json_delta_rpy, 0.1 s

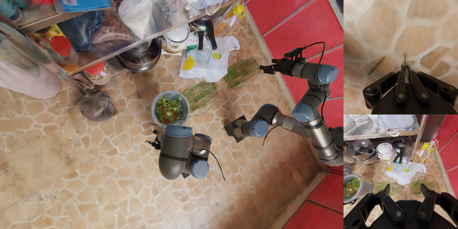R 374 -316 582, 51 0 -86, -2 -100 -1, 88. L 270 311 13, 5 -8 -100, 83 56 0, 9. Camera 415 509 1404, -4 -25 -97, -47 -85 24

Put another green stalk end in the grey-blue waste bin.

{"left": {"grip": 0.02}}
